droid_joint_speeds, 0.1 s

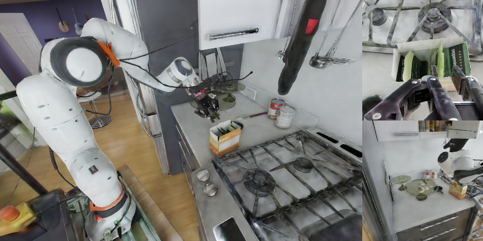R joints 6 1 0 -120 -47 107 -44, 535 -111 176, -1 -71 -70, -95 23 -22, 23. Camera 50 -480 589, 50 66 -56, 75 -65 -10

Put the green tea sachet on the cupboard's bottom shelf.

[0.00, 0.00, 0.01, 0.01, 0.00, -0.01, 0.00, 0.73]
